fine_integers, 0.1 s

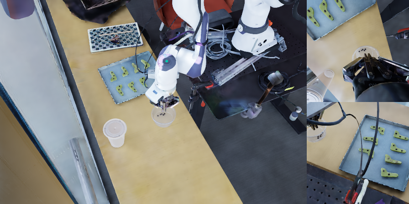R 504 155 70, -4 -5 -100, -92 39 2, 9. Camera 849 869 1241, -22 -54 -82, -93 38 0
50433,15481,6962,16993,-25678,338,886

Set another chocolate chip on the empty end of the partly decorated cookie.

50775,15653,3879,16725,-25724,618,867
